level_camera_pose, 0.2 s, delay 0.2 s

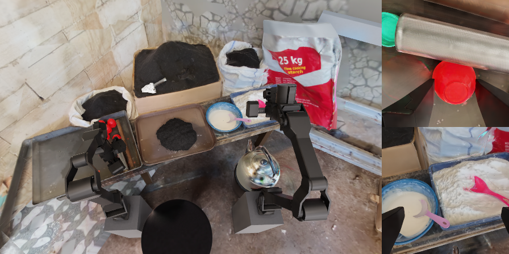R 301 667 527, -4 64 76, 100 1 4, 86. L -369 917 379, 0 100 0, 62 0 -78, 33. Camera 948, 0 85 53, 100 0 0
R575667382496564576600501504086 L408729345500600500562500422033

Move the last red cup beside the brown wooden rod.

R575667382496564577600501504086 L408724345500600500562500422031
